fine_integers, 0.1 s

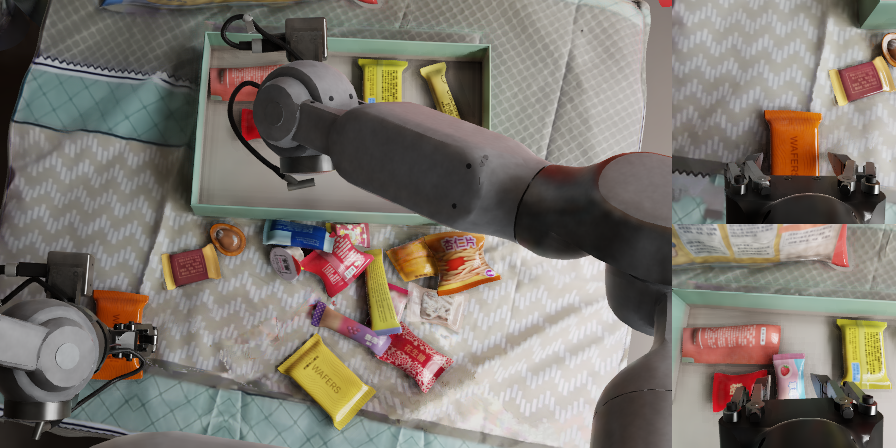R 521 57 30, 33 6 -94, 19 -98 1, 45. L 216 247 15, 17 2 -99, 9 -100 0, 73. Camera 120 -30 1170, 22 3 -97, 14 -99 0
52110,5720,2955,-30571,-2975,-5254,4495,21628,24672,1521,-31191,-1409,-2695,7348

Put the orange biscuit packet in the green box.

51876,5862,5867,-30457,-2993,-5415,4591,21636,24664,1496,-31189,-1412,-2691,6777
